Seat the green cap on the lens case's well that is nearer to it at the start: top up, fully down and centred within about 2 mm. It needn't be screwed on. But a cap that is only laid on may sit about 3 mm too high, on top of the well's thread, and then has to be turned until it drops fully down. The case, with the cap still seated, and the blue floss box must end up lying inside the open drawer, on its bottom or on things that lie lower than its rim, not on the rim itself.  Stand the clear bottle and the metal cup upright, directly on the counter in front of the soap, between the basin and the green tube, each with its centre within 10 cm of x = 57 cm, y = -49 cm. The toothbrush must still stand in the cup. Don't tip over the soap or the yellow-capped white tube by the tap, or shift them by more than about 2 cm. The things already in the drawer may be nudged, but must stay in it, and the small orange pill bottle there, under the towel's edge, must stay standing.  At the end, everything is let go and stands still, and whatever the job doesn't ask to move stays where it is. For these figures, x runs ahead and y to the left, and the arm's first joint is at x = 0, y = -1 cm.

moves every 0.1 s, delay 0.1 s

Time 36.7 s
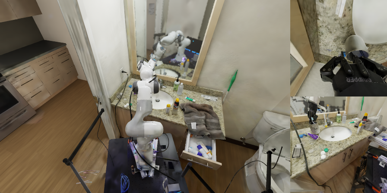C542 R484735575459590514493512401030e499656447

R500500499500499500470
R500500499500499500473
R500500499500499500483
R500500499500499500493
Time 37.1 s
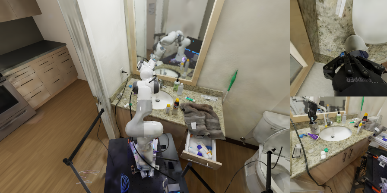C542 R484735575459590514493512401006e499656447

R500500499500499500494
R500500499500499500494
hold
hold
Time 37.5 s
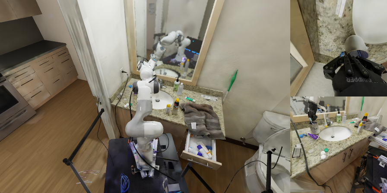C542 R484735575459590514493512401006e499656447

hold
hold
R500488498
R500476497
R502461485499501500494
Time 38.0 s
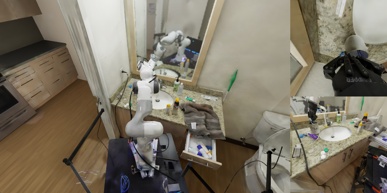C542 R484734575459590514493513401006e499655447

R504450473499503500494
R512454451498507500494
R512468450497507500494
R517478434497511500494
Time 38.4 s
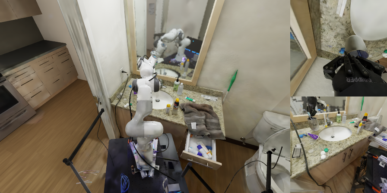C542 R485723571458590515493514401006e499647442

R534487431498513499494
R550491427499515499494
R565492430500516500494
R573492434500516501494
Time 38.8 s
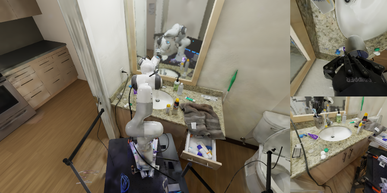C542 R495719557461591517483511402006e500632431

R575492439501515502494
R573493444502515502494
R572494450502515501494
R571494455502515501494
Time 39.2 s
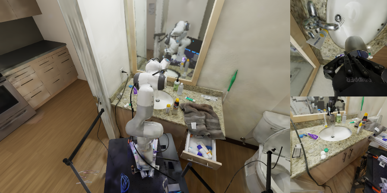C542 R520718541464591521470510405006e505623420

R572495461503514501494
R573496466503514501494
R575497472503515501494
R577498477503515501494
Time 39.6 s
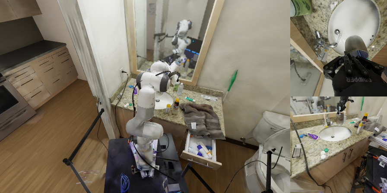C542 R544718531467591526458510410006e510620414

R577500483502514501494
R579502488502514501494
R581504495502513501494
R583505500501513502494
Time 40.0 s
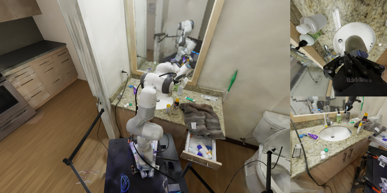C542 R568718524472591531446512417006e516621414

R583507502501513502494
R584508504501513502494
R571521505501511502494
R557532506500509502494
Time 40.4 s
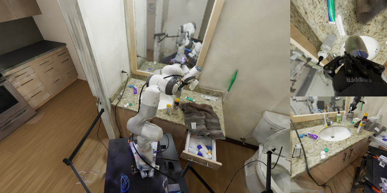C542 R593720521477591535436513424006e525627418

R535537507500506502494
R518536509500503502494
R508527509
R506519509
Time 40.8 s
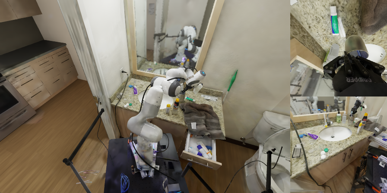C542 R603732521477591535432510427006e532635423

R506508508503502500494
R507501507503502499494
R507500505503502499494
R507500505503502499494
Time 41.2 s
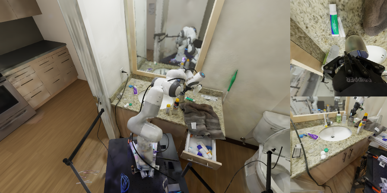C542 R603735522476591534433510427006e533637424

R507500505503502499494
R507500505503503499494
R505500504502502500494
R503500502
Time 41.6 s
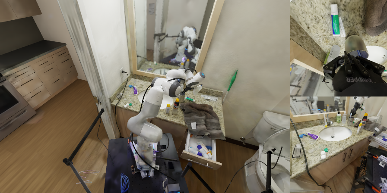C542 R604735522477590536432511428006e533637425

R502500501
hold
hold
hold
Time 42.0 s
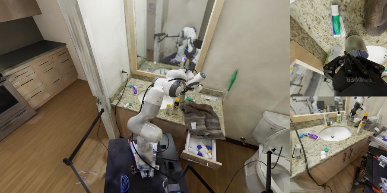C542 R605735523477590537431512428006e533638424

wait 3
R499501500500500500540
R499501500500500500540
R499501500500500500539
R500501499500500500529
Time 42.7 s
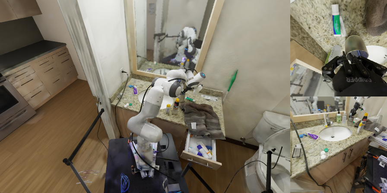C542 R604735523477590537431512428022e533638425

R500501499500500500519
R500501499500500500509
hold
hold
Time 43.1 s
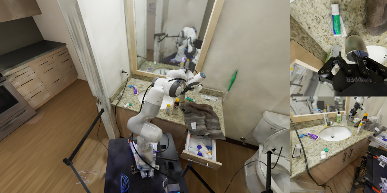C542 R604735523477590537431512428046e533638424

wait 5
R502488496
R504476492
R508457486
R509441479
R497433472497498500500
R485432466495496499500
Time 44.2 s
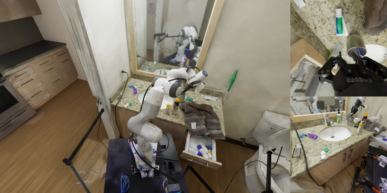C542 R608728522478589540431515429046e533636423

R456449467491491497500
R430467467488488495500
R411483467486486494500
R402491467486485493500
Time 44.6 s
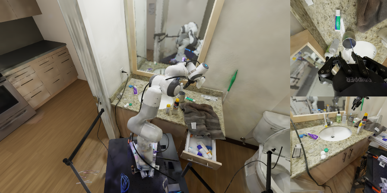C542 R603711517479591535438516423046e528627416

R402495465487485492500
R406496464488486491500
R409499464489486491500
R411502464489486490500
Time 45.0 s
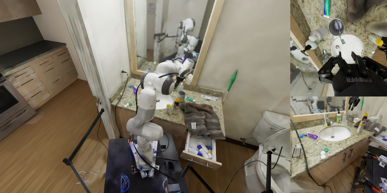C542 R572709512481597518457508410046e514617407

R412506466492485491500
R414510468495484492500
R416514469497483493500
R419517469498483494500
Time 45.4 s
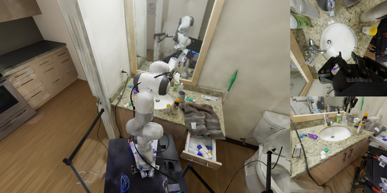C542 R544711508486599508475504403046e506611398

R420520471499483494500
R422522472499483494500
R422523473499483493500
R423524474499483493500
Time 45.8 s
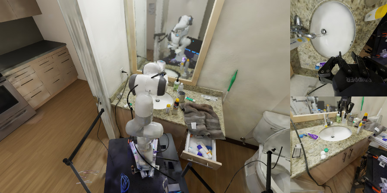C542 R518717504488599504495504400046e500609393

R424524476499483493500
R425523477500483493500
R427523478500483493500
R428523479500483493500
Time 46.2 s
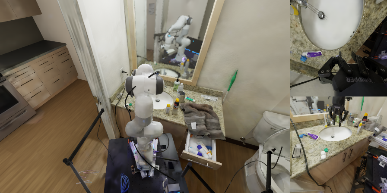C542 R496724501491600502513503401046e497609391

R429525481499483493500
R429529484499483493500
R436536490499487494500
R443542495500491495500
